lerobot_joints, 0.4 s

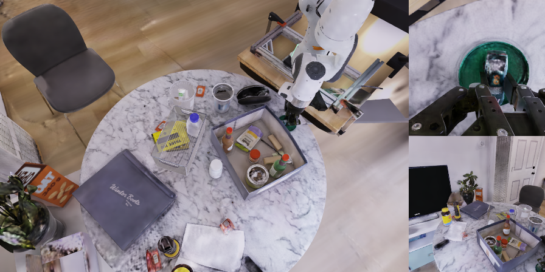R joints 34 25 -10 -169 -12 196 70, 252 129 23, 1 1 -100, 55 83 1, 25. Camera 953 323 1073, -31 -34 -89, -73 68 0
{"j1.pos": 34.1, "j2.pos": 25.3, "j3.pos": -9.8, "j4.pos": -169.1, "j5.pos": -12.1, "j6.pos": 196.1, "j7.pos": 70.0, "grip.pos": 29}

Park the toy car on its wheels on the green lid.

{"j1.pos": 34.1, "j2.pos": 25.3, "j3.pos": -9.8, "j4.pos": -169.1, "j5.pos": -12.1, "j6.pos": 196.1, "j7.pos": 70.1, "grip.pos": 48}
